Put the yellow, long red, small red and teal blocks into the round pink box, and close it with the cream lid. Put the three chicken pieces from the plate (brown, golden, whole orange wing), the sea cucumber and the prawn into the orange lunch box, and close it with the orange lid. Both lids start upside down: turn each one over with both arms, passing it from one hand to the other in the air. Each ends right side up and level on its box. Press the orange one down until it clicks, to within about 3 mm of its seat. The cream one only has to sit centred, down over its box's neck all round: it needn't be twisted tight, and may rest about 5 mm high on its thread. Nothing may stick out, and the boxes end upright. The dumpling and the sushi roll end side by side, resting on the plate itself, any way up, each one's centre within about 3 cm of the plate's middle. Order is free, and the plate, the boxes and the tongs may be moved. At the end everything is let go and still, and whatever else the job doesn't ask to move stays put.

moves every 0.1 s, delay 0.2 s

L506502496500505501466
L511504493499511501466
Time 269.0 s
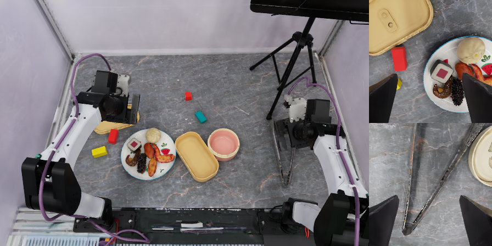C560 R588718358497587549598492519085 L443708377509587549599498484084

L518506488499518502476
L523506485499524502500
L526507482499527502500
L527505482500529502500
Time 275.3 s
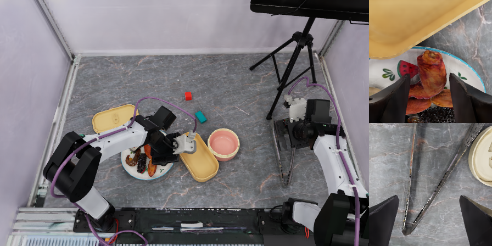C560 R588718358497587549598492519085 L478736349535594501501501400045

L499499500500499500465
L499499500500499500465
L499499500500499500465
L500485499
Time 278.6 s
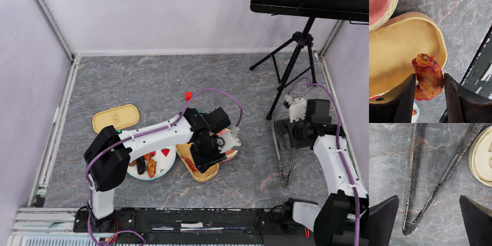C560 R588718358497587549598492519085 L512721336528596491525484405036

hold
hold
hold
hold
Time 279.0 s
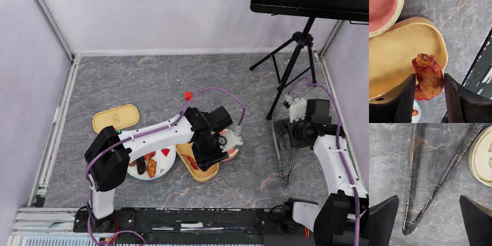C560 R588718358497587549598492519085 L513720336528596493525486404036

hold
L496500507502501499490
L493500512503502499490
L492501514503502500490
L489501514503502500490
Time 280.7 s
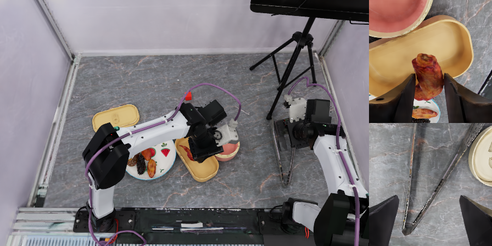C560 R588718358497587549598492519085 L510722345530596498519492402036

L493496500
L496496500
L498497500
hold
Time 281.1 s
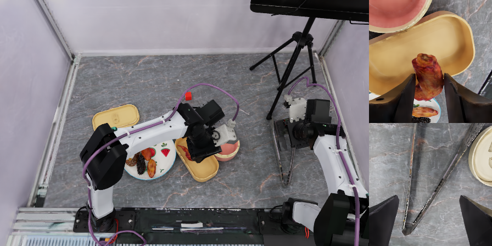C560 R588718358497587549598492519085 L508721345530595499519493402036

hold
L499502499
L499502499
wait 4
L500509500
L500518500499499501490
L500527500
L502529502
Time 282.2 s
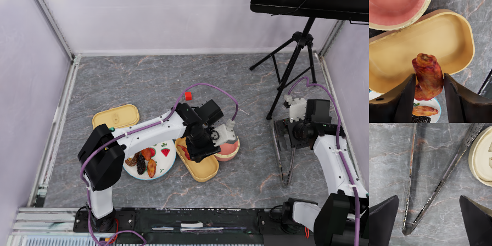C560 R588718358497587549598492519085 L507722344530595499519493402036

L504525503
L506524504
L506523504
L505523503
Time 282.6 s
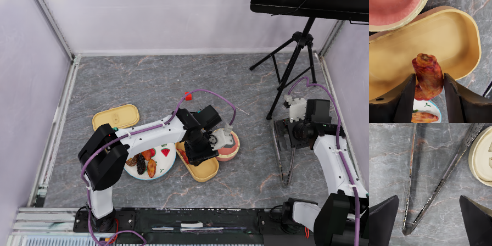C560 R588718358497587549598492519085 L506727344529596499519493402036

L503523502
L502522501
L502520501
L501519501
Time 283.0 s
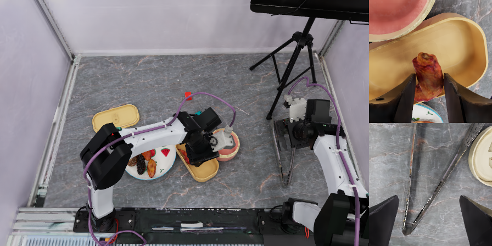C560 R588718358497587549598492519085 L507731344531595500519493402036

L501520500
L501518500
L500515500498499502490
L500512500498499502490
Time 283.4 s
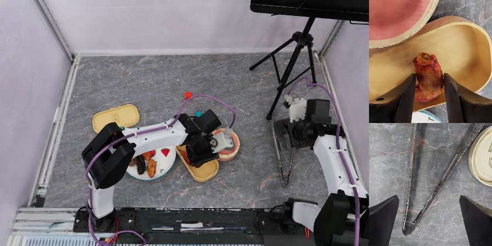C560 R588718358497587549598492519085 L508734345531595500519494402036

L500511500498499502490
L500511499498499502490
L500510499498499502490
L500509500
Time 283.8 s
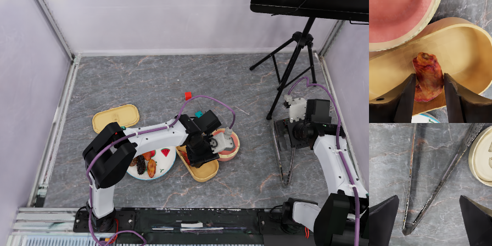C560 R588718358497587549598492519085 L508735345531595500519494402036

L499505499
hold
hold
hold
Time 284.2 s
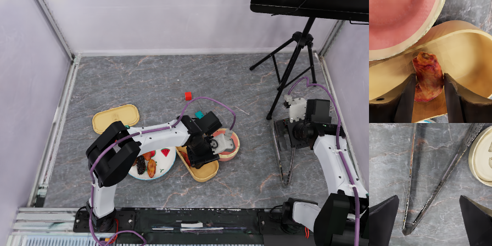C560 R588718358497587549598492519085 L508737345530595499519493402036

L499500499499499500514
L499500499499499500508
L499500499499499500508
hold
hold
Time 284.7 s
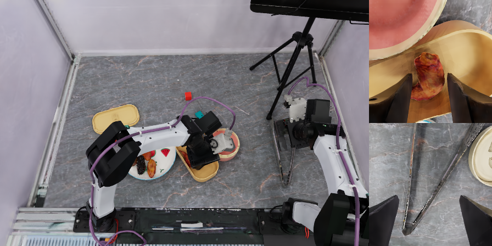C560 R588718358497587549598492519085 L508737345530595499520493402044

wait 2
L501484499
L500468498
L495453498500496500500
L492440500502491499500
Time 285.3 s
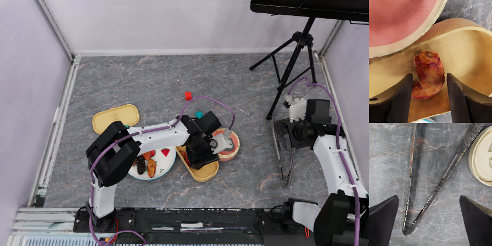C560 R588718358497587549598492519085 L507737344528596498521492403044

L484448499503484499500
L478460500504478500500
L473476501504475501500
L468489500504473503500
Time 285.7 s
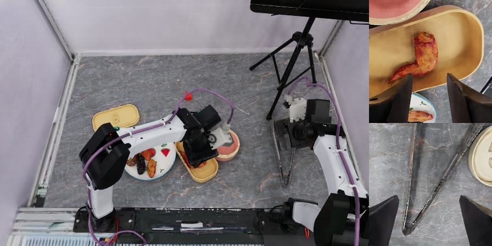C560 R588718358497587549598492519085 L505726343527596499528491405044

L466495499503472504500
L469493500505471502500
L472490503506471500500
L473490503507471500500
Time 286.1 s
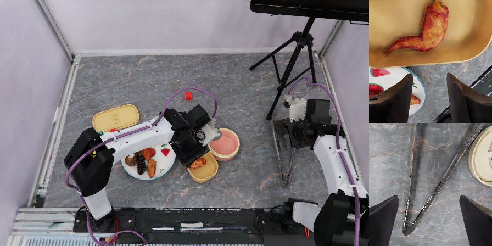C560 R588718358497587549598492519085 L495724342522597505554493416044

L475490506508471499500
L475492506509471499500
L474493506509471499500
L473493506510471498500
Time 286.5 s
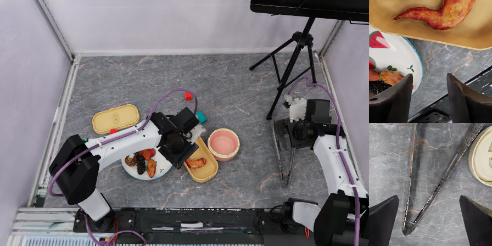C560 R588718358497587549598492519085 L486724340516598512574496433044

L473493507510471498500
L472493507511471498500
L474493508511473498500
L476494508510476498500
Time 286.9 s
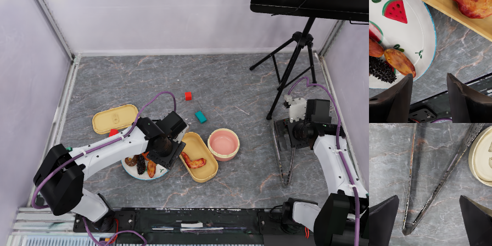C560 R588718358497587549598492519085 L477723339511597520589499454044

L480495508509480498500
L486495508508485499500
L490498508508487499500
L492501508507489499500
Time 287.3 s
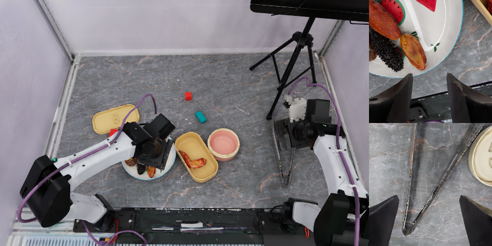C560 R588718358497587549598492519085 L470723339508596526596500473044

L491503507507489500500
L492502509508489499500
L494501510508489499500
L494501511509490499500
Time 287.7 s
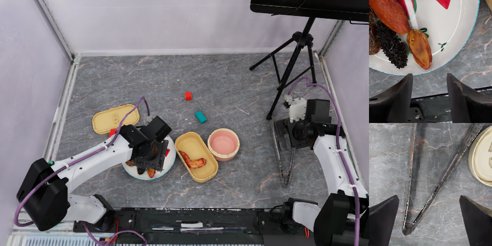C560 R588718358497587549598492519085 L468725338505596526598500481044

L496499511508492499500
L497498511508494499500
L499495511507496499500
L499495511507497499500
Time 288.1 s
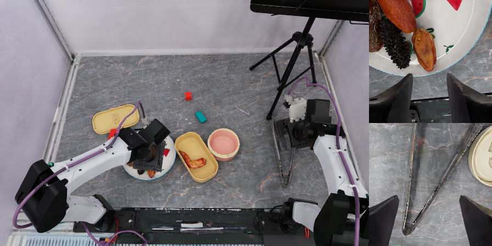C560 R588718358497587549598492519085 L467727338503596528599501488044

L499495510507498499500
L499495510507498500500
L499495509506499500500
L499497506504499500500
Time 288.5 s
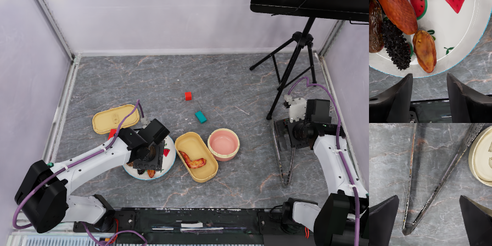C560 R588718358497587549598492519085 L467726339503595530599500490044

L500499503
hold
hold
hold
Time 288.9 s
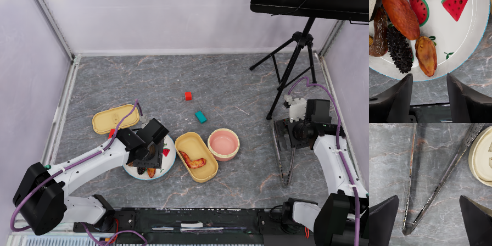C560 R588718358497587549598492519085 L466725341503594534600500491044

hold
L500503497502498500495
L500505494505495500495
L500507492509490500500
L502507492513487499500
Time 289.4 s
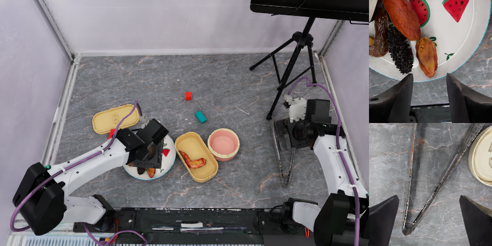C560 R588718358497587549598492519085 L466726341502594535600501492041

L502510497511488499500
L501512502508490499500
L501511505506493499500
L502510504504496500500
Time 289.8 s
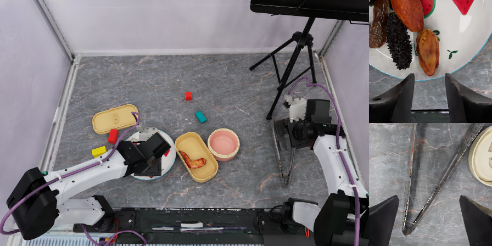C560 R588718358497587549598492519085 L465729338499590543600501501039

L503509503503498500500
L503509502
L502511502
L502512500
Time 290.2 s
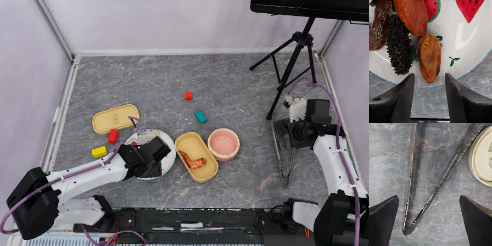C560 R588718358497587549598492519085 L465732339498589546600500506039

L502510500
L502507500
L502504500
L501504500
